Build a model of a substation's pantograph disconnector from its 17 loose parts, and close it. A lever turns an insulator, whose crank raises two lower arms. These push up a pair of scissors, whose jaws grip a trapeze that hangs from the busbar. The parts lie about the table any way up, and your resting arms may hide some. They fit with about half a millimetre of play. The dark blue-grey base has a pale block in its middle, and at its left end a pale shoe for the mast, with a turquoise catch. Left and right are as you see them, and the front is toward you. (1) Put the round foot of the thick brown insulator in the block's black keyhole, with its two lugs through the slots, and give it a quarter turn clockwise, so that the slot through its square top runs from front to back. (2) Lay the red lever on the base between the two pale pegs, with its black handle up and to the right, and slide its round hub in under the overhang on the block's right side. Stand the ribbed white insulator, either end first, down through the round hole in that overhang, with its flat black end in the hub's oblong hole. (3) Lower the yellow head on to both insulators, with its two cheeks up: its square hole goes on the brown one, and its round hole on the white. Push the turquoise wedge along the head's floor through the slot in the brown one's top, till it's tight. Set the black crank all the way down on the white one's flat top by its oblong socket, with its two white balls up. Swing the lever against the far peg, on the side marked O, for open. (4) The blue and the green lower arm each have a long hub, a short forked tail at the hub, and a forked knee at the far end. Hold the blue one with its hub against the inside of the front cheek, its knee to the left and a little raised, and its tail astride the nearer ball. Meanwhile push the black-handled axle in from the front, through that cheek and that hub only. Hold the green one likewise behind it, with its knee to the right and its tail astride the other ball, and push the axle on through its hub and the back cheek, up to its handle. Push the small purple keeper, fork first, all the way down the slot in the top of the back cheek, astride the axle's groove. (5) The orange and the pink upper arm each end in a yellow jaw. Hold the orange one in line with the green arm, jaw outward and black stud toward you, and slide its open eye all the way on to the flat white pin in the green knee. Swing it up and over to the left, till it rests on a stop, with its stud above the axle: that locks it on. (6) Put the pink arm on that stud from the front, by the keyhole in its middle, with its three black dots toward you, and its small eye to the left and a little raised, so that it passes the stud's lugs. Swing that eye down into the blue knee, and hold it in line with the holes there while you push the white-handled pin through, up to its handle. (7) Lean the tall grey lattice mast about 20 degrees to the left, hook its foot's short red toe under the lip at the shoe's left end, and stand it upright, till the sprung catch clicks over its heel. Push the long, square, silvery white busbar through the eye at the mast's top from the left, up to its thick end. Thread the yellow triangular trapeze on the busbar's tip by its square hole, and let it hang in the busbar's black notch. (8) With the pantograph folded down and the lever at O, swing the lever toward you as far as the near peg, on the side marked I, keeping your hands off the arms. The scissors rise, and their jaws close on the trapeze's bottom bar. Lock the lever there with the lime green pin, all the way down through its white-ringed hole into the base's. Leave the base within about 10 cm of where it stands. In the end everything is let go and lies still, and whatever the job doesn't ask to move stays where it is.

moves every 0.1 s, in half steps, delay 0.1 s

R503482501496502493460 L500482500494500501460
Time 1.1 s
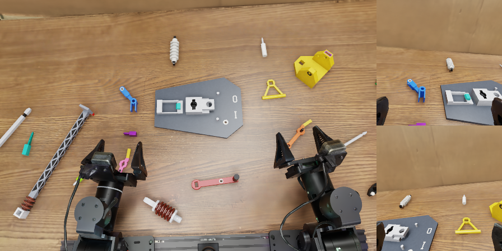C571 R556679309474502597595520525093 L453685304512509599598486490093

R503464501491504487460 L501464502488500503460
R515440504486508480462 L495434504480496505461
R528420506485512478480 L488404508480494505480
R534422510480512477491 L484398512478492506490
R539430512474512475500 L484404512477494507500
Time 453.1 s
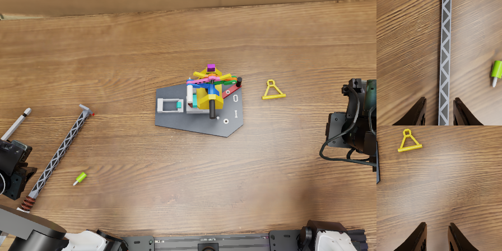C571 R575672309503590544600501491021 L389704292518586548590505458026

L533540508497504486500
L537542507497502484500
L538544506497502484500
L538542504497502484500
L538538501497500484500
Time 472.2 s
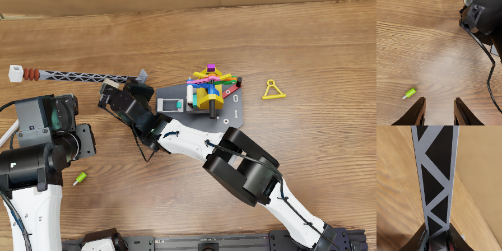C571 R451707356470537588552429548016 L433672303491589544598500519027

R551504491498548532490
R559502484501548533490
R565502479501546533490
R567490474505544533490
R566470472510542538490
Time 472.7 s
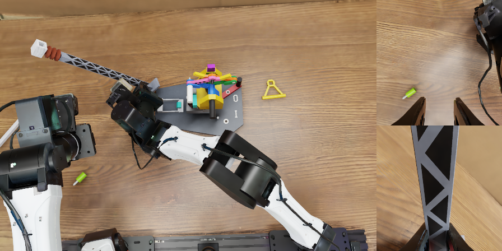C571 R459711354487537592573440534016 L433672303491589544598500519027

R568450467513542540490
R567438465516540541490
R552442474515532531490
R548450476515528526490
R547458473514526524490
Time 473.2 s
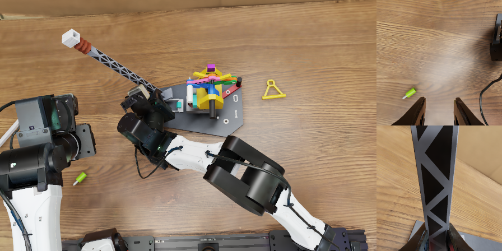C571 R469710349499532595587454517016 L433672303491589544598500519027

R548460470512524521490
R540456473512522521490
R527464482512518516490
R519472489511514513490
R515482490509510509490 L502502499
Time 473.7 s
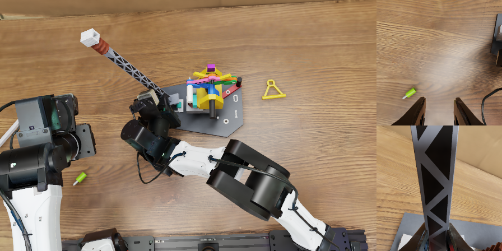C571 R474708345505528596592462506016 L433672303491589544598500519027

R513492491507510505490 L501502497
R513500491506510504490
R511504490505508502490 L501500497497500499500
R511506490504508500490
R513510489503508496490
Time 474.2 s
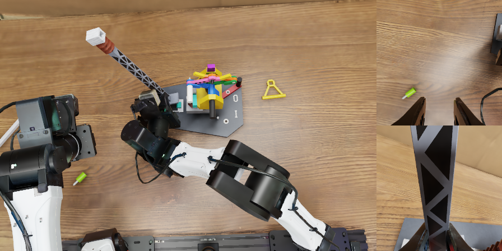C571 R474707345505526596594466504016 L433672303491589544598500519027

R513512491503508496490
R513512491503506496490
R513512491502506495490
R513514491501506493490
R512514492500506496490
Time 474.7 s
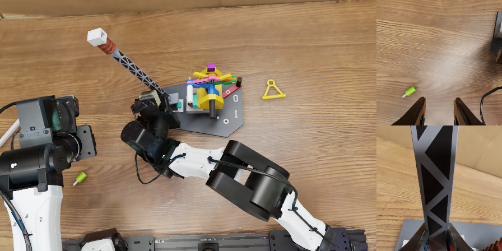C571 R475707345506525597594467502016 L433673302492590543598500519027

R509512496 L499496503
R507512496 L499494503
R504508498 L499494503
L499494503
L499496503
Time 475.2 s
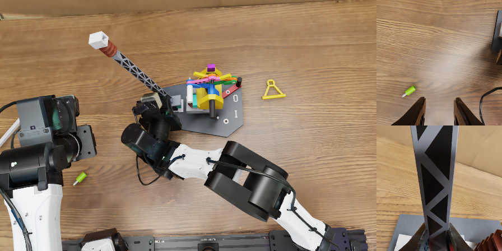C571 R476708344509525597594465500016 L433673302492590543598500519027

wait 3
R499508498499498498490
R499516498
R497520499
R497522499
R496514500
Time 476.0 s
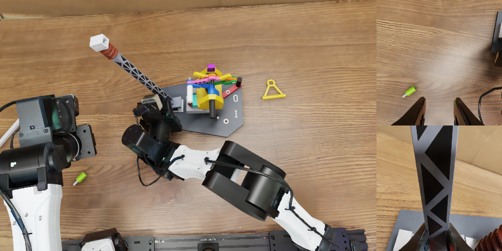C571 R476712344509525596593464500016 L433672302492590543598500519027

R496508500
R495506503
R495504503
R493506504
R494506505
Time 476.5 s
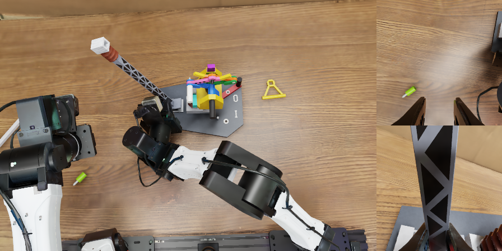C571 R476713344509525596594465500016 L433672302492590543598500519027

R494510505
R495514504
R495512504
R495510503
R495510503
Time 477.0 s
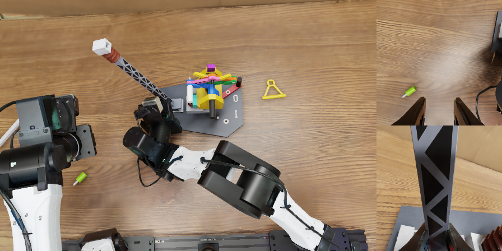C571 R476714344510524597594465499016 L433672302492590543598500519027

R495508503
R495510503
R495508503
R495508503
R495508503
R495506503
R495506503
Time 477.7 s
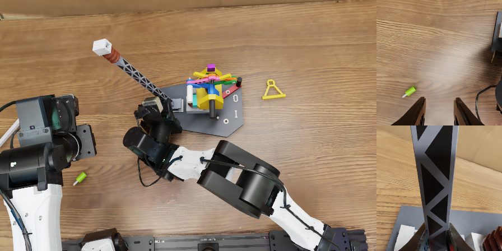C571 R476714344510524597594465499016 L433672302492590543598500519027

R495500503
R496498502
R496498502
R496498502
hold
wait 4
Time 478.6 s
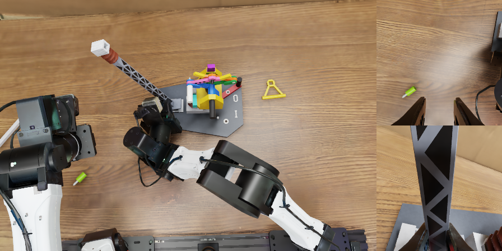C571 R476715344509524597593464500016 L433672303492590543598500519027

hold
hold
R494498496
R488498493
R488498495
R487500495503500505490
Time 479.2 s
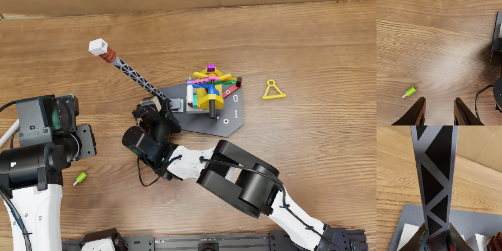C571 R475715344508526596593463502016 L433672303492590543598500519027

R486500494504502507490
R484500495502502508490
R482502495501502511490
R490502498503502514490
R498502501504502518490
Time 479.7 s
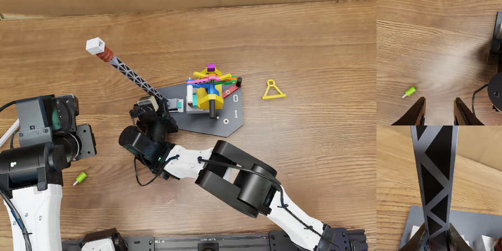C571 R473715344508526596594465502016 L433672303492590543598500519027

R500502500503502514490
R500502500502502513490
R500500500501502511490
R500500500501502511490
R500500500502502517490
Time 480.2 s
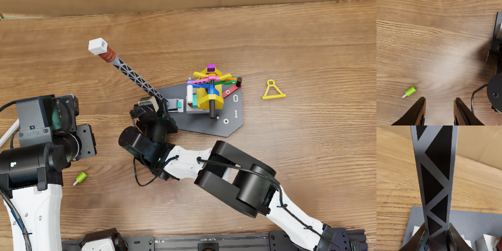C571 R473715344508525596594467501016 L433672303492590543598500519027

R502500499501502524490
R502502499501500529490
R502504499500498531490
R504506498498496532490
R504506498496496533490
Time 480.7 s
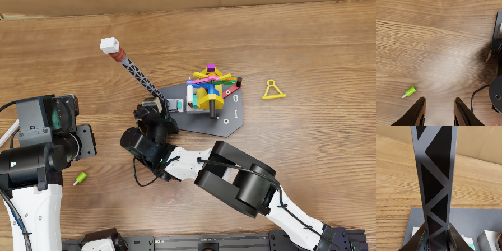C571 R474715344508523597598478497016 L433672303492590543598500519027

R506508499494494534490
R506510499494494534490
R508512498494492534490
R510512497496494533490
R508512498495494527490
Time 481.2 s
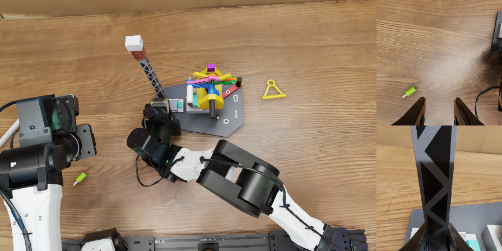C571 R475716344503524597600494499016 L433672303492590543598500519027

R505510497495496518490
R504510498495496513490
R504508498496496511490
R504508498495496509490
R504508498495496509490
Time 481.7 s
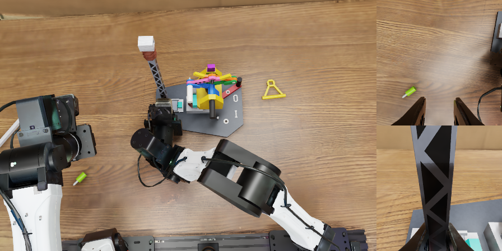C571 R476716344502524597600498499016 L433672303492590543598500519027

R504508498495496509490
R503508496495496507490
R503508496495496507490
R502508499495496507490
R502508499495496507490
R501508497495496507490
R501508497495496507490
R503516496494496505490
R502522495495496503490
R502528495495494503490
R501532493494494501490
R502522495496496506490
R503512496498498510490
R503514496498496510490
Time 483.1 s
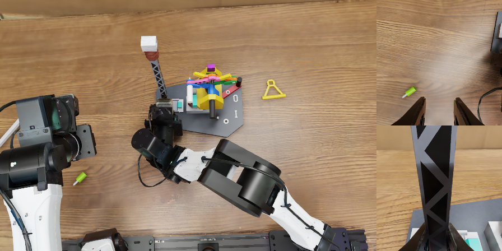C571 R476716344501523597600501499016 L433672303492590543598500519027

R503512496497496508490
R503514496496496506490
R503514496496498506490
R503514496496498506490
R503514496496498506490
R503514496496498506490
R503512496498498505490
